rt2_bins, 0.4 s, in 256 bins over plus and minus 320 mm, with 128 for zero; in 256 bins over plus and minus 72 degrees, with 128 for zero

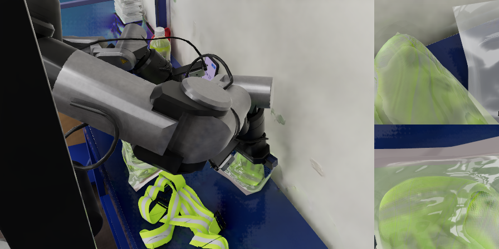R 474 -178 46, 24 6 -97, -27 96 0, 101. L 433 72 57, 63 -25 -73, -37 -93 0, 100. Camera 37 -740 789, 31 68 -66, 91 -41 0

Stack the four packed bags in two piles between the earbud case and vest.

0 128 128 126 128 128 127 142 131 128 121 128 128 128 103
